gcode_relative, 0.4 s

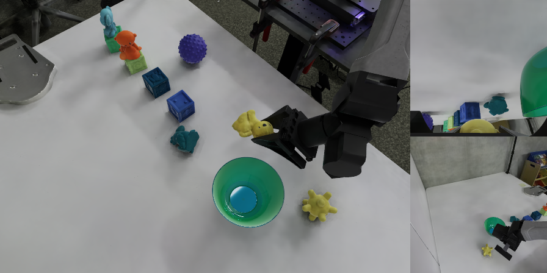R 483 130 101, 32 -50 -80, 91 40 12, 49. Camera 756 258 627, -29 -34 -89, -75 66 -1

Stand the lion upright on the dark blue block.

G91 G1 X11.6 Y-36.4 Z24.2 A7.5 B-8.6 C-11.8 S43.4
